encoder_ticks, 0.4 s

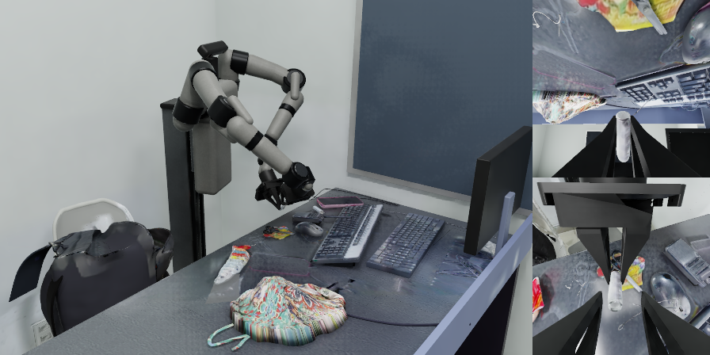R joints -67 42 -90 -64 28 -54 -78, 337 -149 156, -54 45 -71, 62 79 3, 38. L joints -78 11 -116 -110 -83 17 -48, 305 -133 124, 56 -43 -71, 60 80 0, 12. Camera 833 -1713 839, -32 88 -34, 94 35 0
1283,2525,1019,1319,2367,1439,1157,38,1165,2174,726,793,1104,2237,1499,12

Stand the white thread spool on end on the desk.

1285,2524,1009,1314,2357,1447,1168,40,1165,2174,726,793,1104,2237,1499,0
